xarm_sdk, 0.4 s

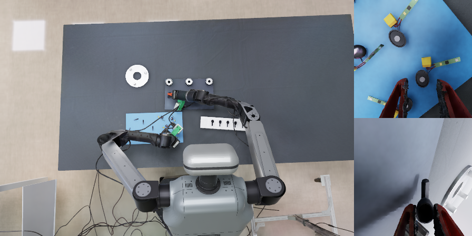R 509 136 32, 26 72 -65, -10 68 72, 13. L 256 140 32, 15 -14 -98, -70 -71 -1, 24. Camera 170 116 1482, 13 -1 -99, -4 -100 0
right.set_servo_cartesian([509.3, 135.8, 31.9, 131.7, 14.3, 172.8])
right.set_gripper_position(136)
left.set_servo_cartesian([255.9, 140.4, 32.1, -179.7, -12.1, -44.8])
left.set_gripper_position(242)

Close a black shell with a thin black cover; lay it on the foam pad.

right.set_servo_cartesian([508.5, 138.1, 30.9, 131.4, 14.0, 172.7])
right.set_gripper_position(0)
left.set_servo_cartesian([254.3, 137.8, 31.9, -179.9, -12.1, -45.0])
left.set_gripper_position(248)
